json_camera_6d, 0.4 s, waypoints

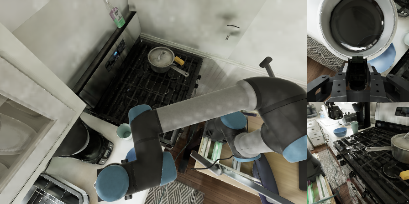R -98 310 602, -1 42 91, -19 -89 42, 27. Camera 967, 0 -43 -90
{"arm": {"position": [-0.098, 0.310, 0.602], "rotation": [-0.981, 0.171, -0.087, -0.192, -0.889, 0.415], "gripper": 0.027}}

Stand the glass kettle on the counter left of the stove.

{"arm": {"position": [-0.109, 0.435, 0.691], "rotation": [-0.949, 0.287, -0.133, -0.316, -0.859, 0.403], "gripper": 0.000}}
